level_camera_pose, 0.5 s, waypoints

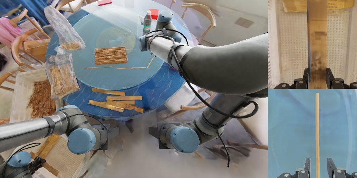R 162 686 548, 1 100 1, 87 0 -50, 30. L -646 834 -254, 0 100 -1, 46 1 89, 30. Camera 763, -1 94 34, 100 1 0
R541672387501600501587500450030 L339708187500600499546501589030

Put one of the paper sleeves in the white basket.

R541679387500600501587500450030 L340746186500600500546500589001
